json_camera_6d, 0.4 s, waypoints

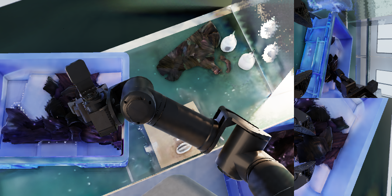R -175 -9 1065, -29 -20 94, 87 -47 17, 60. L -260 268 871, -24 -78 57, 96 -26 6, 92. Camera 1101, 0 -32 -95
{"right": {"position": [-0.175, -0.009, 1.065], "rotation": [-0.405, -0.863, -0.303, 0.868, -0.467, 0.167], "gripper": 0.060}, "left": {"position": [-0.260, 0.268, 0.871], "rotation": [-0.103, -0.568, -0.816, 0.964, -0.259, 0.059], "gripper": 0.092}}

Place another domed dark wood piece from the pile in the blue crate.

{"right": {"position": [-0.176, -0.007, 1.067], "rotation": [-0.408, -0.862, -0.301, 0.867, -0.469, 0.167], "gripper": 0.074}, "left": {"position": [-0.260, 0.268, 0.871], "rotation": [-0.103, -0.568, -0.816, 0.964, -0.259, 0.059], "gripper": 0.092}}
